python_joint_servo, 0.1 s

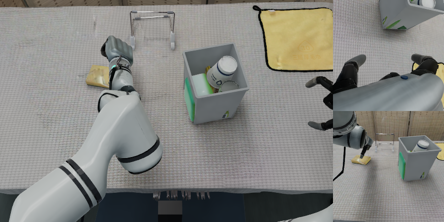R joints -39 -88 71 -98 -165 34 45, 309 -365 211, 40 45 -80, 90 -3 43, 80, tips 15 75 142, 10 147 155, -3 82 89, -22 83 86, -36 84 76. L joints -131 -126 68 -62 -57 21 22, 540 131 85, 6 33 -94, 98 -21 -1, 87, tips -3 70 142, 9 148 148, 17 78 85, 32 81 77, 49 80 70. Camera -1 -1 849, 45 -2 -89, -7 -100 -2
right.servo_j([-0.684, -1.530, 1.246, -1.707, -2.882, 0.594, 0.791])
right.gripper.move(0.080)
right.move_thumb(0.015, 0.075, 0.142)
right.move_index(0.010, 0.147, 0.155)
right.move_middle(-0.003, 0.082, 0.089)
right.move_ring(-0.022, 0.083, 0.086)
right.move_little(-0.036, 0.084, 0.076)
left.servo_j([-2.284, -2.194, 1.193, -1.089, -0.996, 0.361, 0.382])
left.gripper.move(0.087)
left.move_thumb(-0.003, 0.070, 0.142)
left.move_index(0.009, 0.148, 0.148)
left.move_middle(0.017, 0.078, 0.085)
left.move_ring(0.032, 0.081, 0.077)
left.move_little(0.049, 0.080, 0.070)

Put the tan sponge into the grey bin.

right.gripper.move(0.085)
right.move_thumb(0.015, 0.076, 0.142)
left.servo_j([-2.230, -2.187, 1.126, -1.041, -1.080, 0.434, 0.549])
left.gripper.move(0.092)
left.move_thumb(-0.003, 0.070, 0.141)
left.move_index(0.009, 0.147, 0.148)
